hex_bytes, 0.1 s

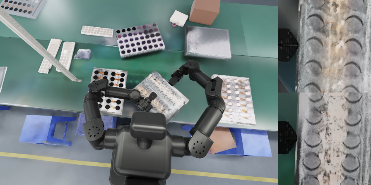R 319 1157 468, -2 100 -3, -73 1 69, 0. L 71 1156 222, 2 100 3, 73 0 -69, 0. Camera 1177, 1 95 31, 100 -1 0

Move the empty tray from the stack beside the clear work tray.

7FB7F3813800800800FFF7F67FD822800800800FFF
